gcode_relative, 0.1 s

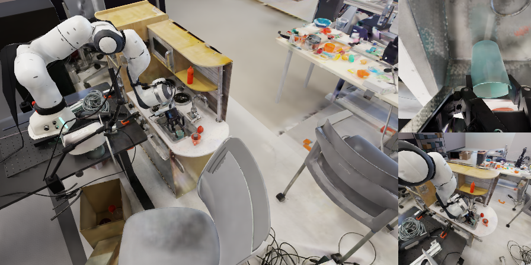R 557 -219 -5, 4 -58 -81, 100 9 -1, 48. Camera 96 -1190 1118, 36 59 -72, 85 -53 0

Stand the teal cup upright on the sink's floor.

G91 G1 X0.1 Y0.2 Z-0.6 A0.0 B0.0 C0.0 S7.8
